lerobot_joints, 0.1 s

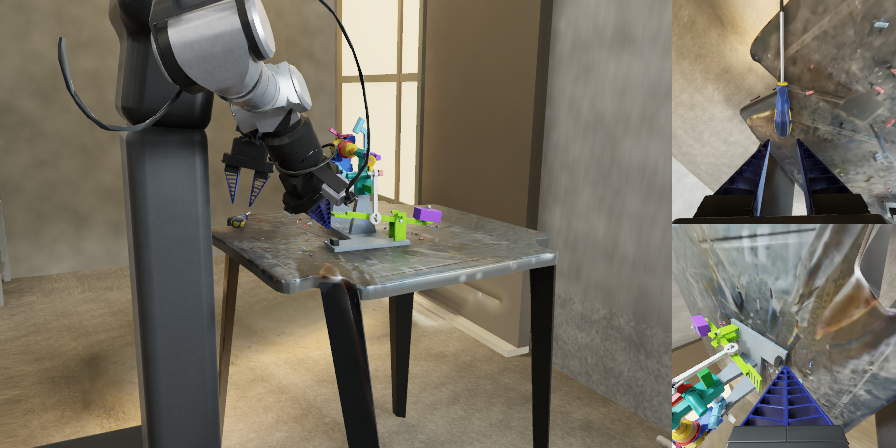R joints 6 -52 49 -131 3 49 53, 219 -128 69, 49 25 -83, -82 -17 -54, 0. L joints -36 63 -69 -124 57 78 -46, 145 216 63, -19 6 -98, 88 -43 -20, 39. Camera -218 -1180 325, 39 90 -22, 92 -40 0
{"right_j1.pos": 6.5, "right_j2.pos": -52.0, "right_j3.pos": 49.0, "right_j4.pos": -131.3, "right_j5.pos": 2.6, "right_j6.pos": 49.1, "right_j7.pos": 52.8, "right_grip.pos": 0, "left_j1.pos": -36.0, "left_j2.pos": 62.6, "left_j3.pos": -68.9, "left_j4.pos": -124.0, "left_j5.pos": 56.6, "left_j6.pos": 78.1, "left_j7.pos": -45.8, "left_grip.pos": 38}

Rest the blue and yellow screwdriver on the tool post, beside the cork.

{"right_j1.pos": 6.5, "right_j2.pos": -52.0, "right_j3.pos": 49.0, "right_j4.pos": -131.3, "right_j5.pos": 2.6, "right_j6.pos": 49.1, "right_j7.pos": 52.8, "right_grip.pos": 0, "left_j1.pos": -35.0, "left_j2.pos": 61.4, "left_j3.pos": -70.2, "left_j4.pos": -121.9, "left_j5.pos": 54.7, "left_j6.pos": 76.7, "left_j7.pos": -44.4, "left_grip.pos": 37}
